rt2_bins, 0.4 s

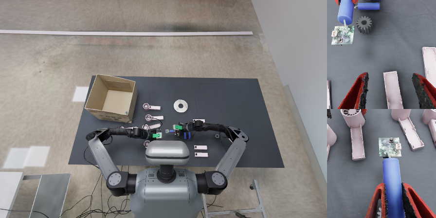R 349 -82 128, 1 70 -71, 100 -2 -1, 19. L 289 40 130, -2 -68 -74, -100 1 1, 46. Camera 73 28 1246, 39 -2 -92, -1 -100 2

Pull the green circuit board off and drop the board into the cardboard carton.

0 128 128 128 128 128 128 255 165 116 134 122 128 128 134
